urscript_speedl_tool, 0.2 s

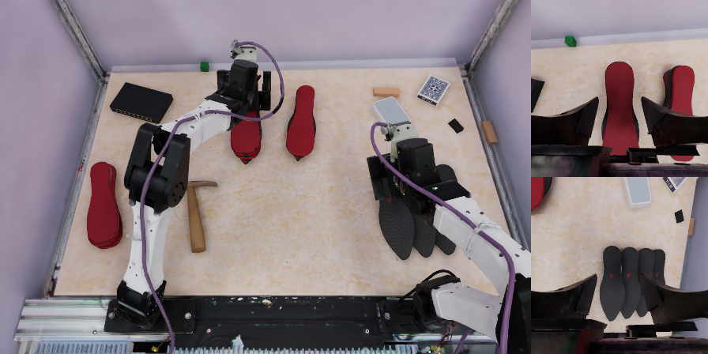R 286 846 460, 5 69 72, 97 -20 12, 88. L -81 863 735, 5 55 83, 100 0 -6, 87. Camera 956, -3 87 49, 100 3 0

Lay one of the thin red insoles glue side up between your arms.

speedl(in_tool([0.000, 0.000, 0.000, 0.00, 0.00, 0.00]), a=5) # right
rq_move(0) # right
speedl(in_tool([0.046, 0.002, -0.039, 0.00, 0.00, 0.00]), a=5) # left
rq_move(1) # left
